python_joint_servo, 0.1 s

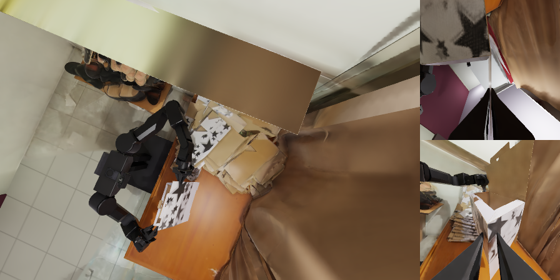R joints -27 28 -13 -103 -91 63 65, 366 -209 346, 28 95 10, 89 -30 33, 23. L joints 98 -58 -76 102 -104 39 9, 410 114 471, 23 -97 -11, 86 15 48, 2. Camera 500 344 1629, -3 7 -100, 92 39 0
right.servo_j([-0.467, 0.496, -0.235, -1.806, -1.582, 1.095, 1.135])
right.gripper.move(0.023)
left.servo_j([1.708, -1.015, -1.334, 1.772, -1.811, 0.688, 0.152])
left.gripper.move(0.002)

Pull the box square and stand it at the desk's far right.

right.servo_j([-0.492, 0.443, -0.237, -1.806, -1.526, 1.091, 1.132])
right.gripper.move(0.032)
left.servo_j([1.684, -0.986, -1.342, 1.838, -1.818, 0.574, 0.163])
left.gripper.move(0.000)
